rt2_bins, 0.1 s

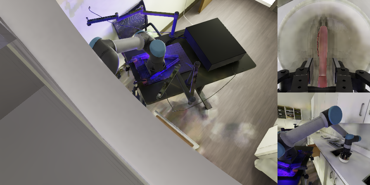R 615 84 256, 0 0 -100, 100 2 0, 28. Camera 447 748 1608, -16 -40 -90, -93 37 0

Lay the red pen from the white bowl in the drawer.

0 128 128 128 128 128 128 178
